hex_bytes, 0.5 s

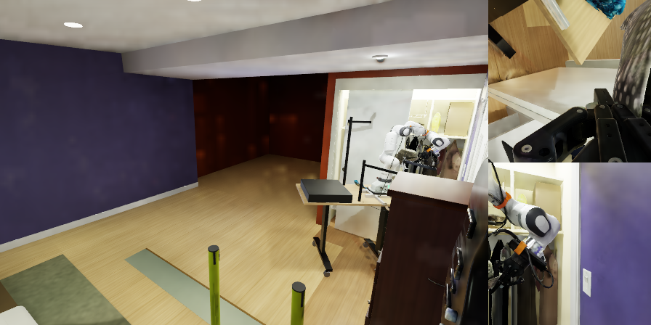R 1894 707 2649, -59 74 32, -51 -65 57, 1. Camera 1067, 0 26 96, 100 0 0

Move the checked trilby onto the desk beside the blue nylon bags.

7C17DDB0B8C3912628FFE
